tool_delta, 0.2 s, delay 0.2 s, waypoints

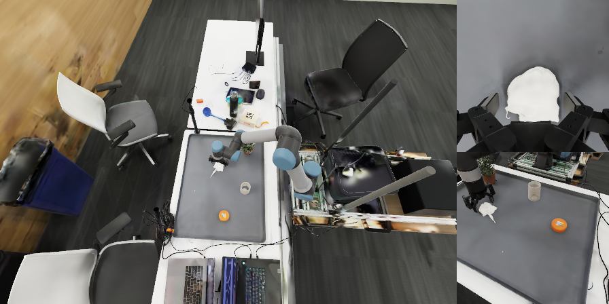R -70 1476 645, 0 100 0, 96 0 -27, 85. Camera 1502, 0 89 45, 100 0 0

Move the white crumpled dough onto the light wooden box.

R500501506500500500496
